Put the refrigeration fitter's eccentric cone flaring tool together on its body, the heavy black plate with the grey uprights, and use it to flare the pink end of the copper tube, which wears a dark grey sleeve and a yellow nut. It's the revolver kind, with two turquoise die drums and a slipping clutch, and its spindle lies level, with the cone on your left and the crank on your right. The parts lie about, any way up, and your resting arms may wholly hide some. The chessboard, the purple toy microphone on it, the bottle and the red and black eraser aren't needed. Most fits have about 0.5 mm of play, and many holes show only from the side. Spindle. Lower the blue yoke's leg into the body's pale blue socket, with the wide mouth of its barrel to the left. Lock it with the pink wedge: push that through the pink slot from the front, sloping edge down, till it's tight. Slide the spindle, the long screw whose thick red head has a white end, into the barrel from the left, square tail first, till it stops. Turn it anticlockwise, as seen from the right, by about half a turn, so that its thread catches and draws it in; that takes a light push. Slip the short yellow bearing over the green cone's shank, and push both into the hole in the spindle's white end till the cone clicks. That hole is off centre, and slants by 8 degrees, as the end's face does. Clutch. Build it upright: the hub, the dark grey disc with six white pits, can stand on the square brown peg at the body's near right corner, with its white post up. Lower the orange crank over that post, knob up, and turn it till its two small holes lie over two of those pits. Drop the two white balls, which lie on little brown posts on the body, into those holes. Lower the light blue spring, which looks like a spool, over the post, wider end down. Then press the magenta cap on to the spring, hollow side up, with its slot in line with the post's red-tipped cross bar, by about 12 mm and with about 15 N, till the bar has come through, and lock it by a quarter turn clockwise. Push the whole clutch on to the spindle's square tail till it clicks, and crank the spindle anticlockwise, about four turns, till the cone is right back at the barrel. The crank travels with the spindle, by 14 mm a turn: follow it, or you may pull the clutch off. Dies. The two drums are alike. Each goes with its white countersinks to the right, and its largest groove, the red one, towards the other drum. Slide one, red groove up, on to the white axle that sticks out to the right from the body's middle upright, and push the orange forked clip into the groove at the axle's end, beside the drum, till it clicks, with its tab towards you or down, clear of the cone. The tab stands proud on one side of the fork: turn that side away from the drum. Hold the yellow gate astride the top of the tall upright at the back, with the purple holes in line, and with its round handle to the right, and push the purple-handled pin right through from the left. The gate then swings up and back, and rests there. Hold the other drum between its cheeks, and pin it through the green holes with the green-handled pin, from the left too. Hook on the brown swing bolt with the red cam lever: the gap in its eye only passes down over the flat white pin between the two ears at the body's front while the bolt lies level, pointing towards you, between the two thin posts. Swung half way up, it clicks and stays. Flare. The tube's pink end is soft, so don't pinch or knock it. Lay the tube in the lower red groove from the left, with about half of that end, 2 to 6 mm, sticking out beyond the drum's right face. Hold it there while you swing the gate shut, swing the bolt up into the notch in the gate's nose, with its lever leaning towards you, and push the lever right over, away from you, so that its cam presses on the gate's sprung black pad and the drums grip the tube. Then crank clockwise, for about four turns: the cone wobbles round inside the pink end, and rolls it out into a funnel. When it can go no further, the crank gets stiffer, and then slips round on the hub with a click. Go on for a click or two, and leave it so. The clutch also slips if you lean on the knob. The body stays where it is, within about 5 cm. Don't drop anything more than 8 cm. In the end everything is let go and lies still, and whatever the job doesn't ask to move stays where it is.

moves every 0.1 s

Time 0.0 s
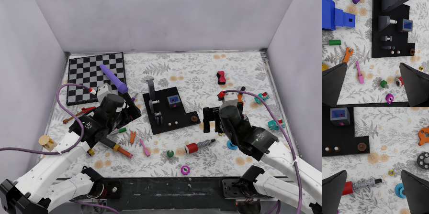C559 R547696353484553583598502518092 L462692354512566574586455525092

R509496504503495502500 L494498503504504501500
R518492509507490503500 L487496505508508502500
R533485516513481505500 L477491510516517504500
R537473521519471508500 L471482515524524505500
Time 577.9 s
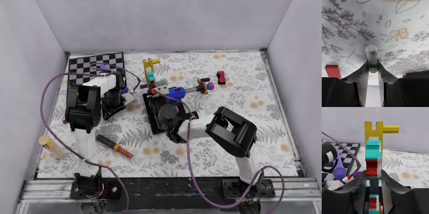C559 R486689389476484596597500525024 L427740377480597488556501417016

L501499501500500500523
L501499501500500500523
L501499501500500500520
hold
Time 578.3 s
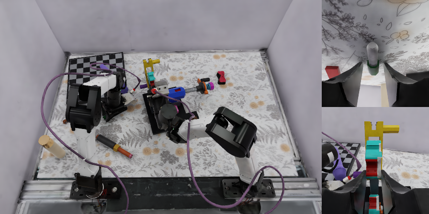C559 R486689389476484596597500525024 L427740377480597488556501417038

L500498500
L500498500
L500498499
L499496499503500496500
L499494500506500491500
L499492500512500483500
L501489499517500475500
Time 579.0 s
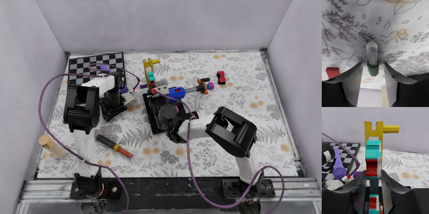C559 R486689389476484596597500525024 L427740376487599492556501417038

L501487500521500469500
L503487506524501466500
L507490510527502464500
L510492510527503463500
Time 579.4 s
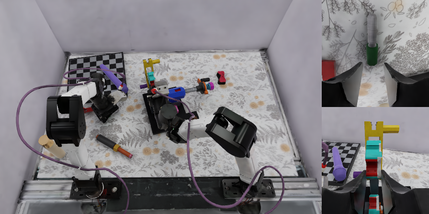C559 R486689389476484596597500525024 L425737374515598510559499419038

L512493510528504463500
L512491512529504463500
L513490512530505462500
L512489512531505462500
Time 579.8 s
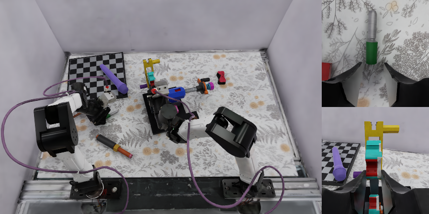C559 R486689389476484596597500525024 L424739374541587527560496420038

L512488512531505463500
L513489510531505465500
L514491507527505470500
L513492506523505475500
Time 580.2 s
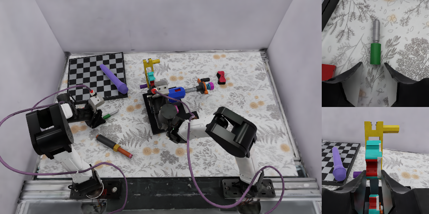C559 R486689389476484596597500525024 L425737376565560547560498420038

L512493504516505482500
L511494501511504488500
L509494499507503491500
L508495497505502493500
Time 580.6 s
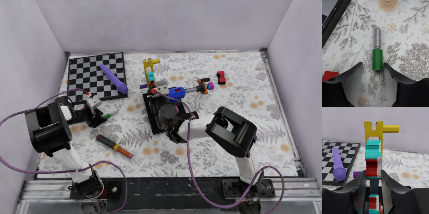C559 R486689389476484596597500525024 L426737378571550550558500418038

L507497496504502494500
L506498495503502494500
L505498496502501495500
L503498497502501496500
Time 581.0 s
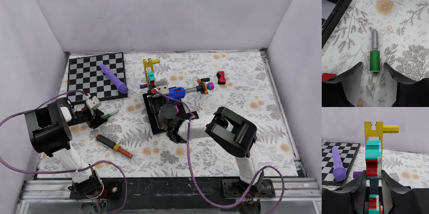C559 R486689389476484596597500525024 L427736377573547550557500418038

L503499498
hold
hold
hold
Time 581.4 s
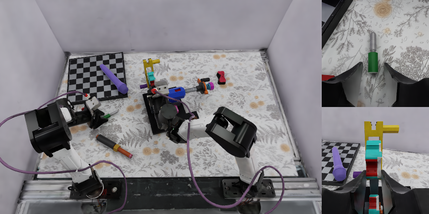C559 R486689389476484596597500525024 L428736377574544550556500417038

hold
hold
L499503500
L499504500
L499503500
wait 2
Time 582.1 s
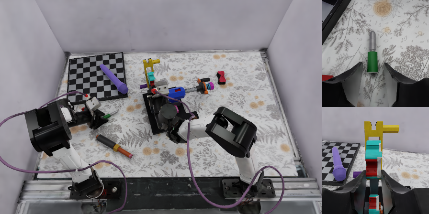C559 R486689389476484596597500525024 L428736377575544550556499417038

hold
L499500500500499501469
L499500500500499501469
L499500500500499501479
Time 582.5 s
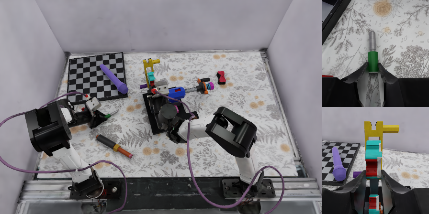C559 R486689389476484596597500525024 L428736377575544550556500417016

L499500501500500501492
L499500500499500501492
L499500500499500501492
L499492501
L500484501
L504471503
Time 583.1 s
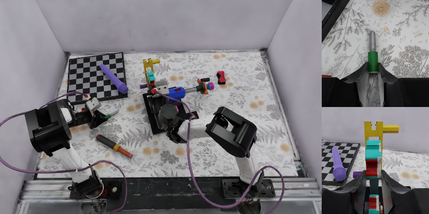C559 R486689389476484596597500525024 L428736376575544549556498417016

L506458508
L506453513
L506455514
L505471508
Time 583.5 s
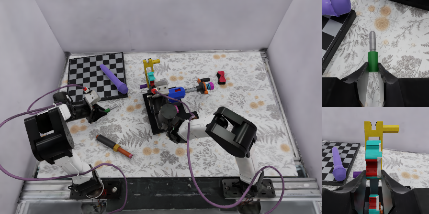C559 R486689389476484596597500525024 L430725378575543550556501417016

L502483504
L500490503
L499491504
L499490505
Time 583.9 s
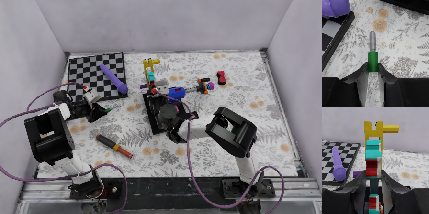C559 R486689389476484596597500525024 L430724378575544550556497417016

L499490506
L499491506
L499493504
L499496502
